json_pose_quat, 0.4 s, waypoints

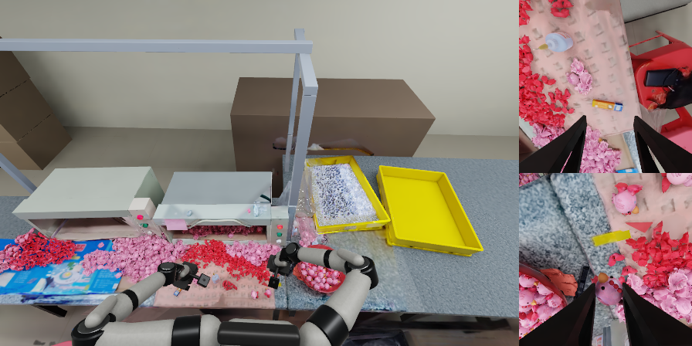R 350 -73 105, 1 -1 -100, 27 96 -1, 27. L 262 325 165, 0 0 -100, -97 25 0, 49. Camera -105 -12 1255, 69 4 -72, 4 -100 -1
{"right": {"position": [0.350, -0.073, 0.105], "rotation": [0.003, 0.136, 0.991, -0.003], "gripper": 0.027}, "left": {"position": [0.262, 0.325, 0.165], "rotation": [0.003, 0.611, -0.792, -0.001], "gripper": 0.049}}

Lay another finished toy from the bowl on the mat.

{"right": {"position": [0.317, 0.078, 0.091], "rotation": [-0.002, 0.209, 0.978, 0.004], "gripper": 0.023}, "left": {"gripper": 0.050}}
